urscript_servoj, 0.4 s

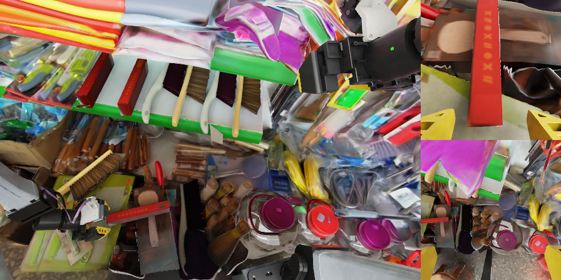R joints -13 76 98 -84 -7 -10, 270 -275 311, 48 1 -88, -2 -100 -3, 93. L joints 21 165 70 -16 44 117, 271 213 -241, 1 -74 -67, -100 -4 2, 60. Camera 49 16 537, 51 -23 -83, -22 -97 13
servoj([-0.2355, 1.3307, 1.7110, -1.4645, -0.1220, -0.1769]) # right
rq_move(0) # right
servoj([0.3693, 2.8752, 1.2202, -0.2834, 0.7614, 2.0429]) # left
rq_move(92) # left

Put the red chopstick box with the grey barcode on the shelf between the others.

servoj([0.3309, 2.9343, 1.2433, -0.1961, 0.7860, 1.9971]) # left
rq_move(91) # left
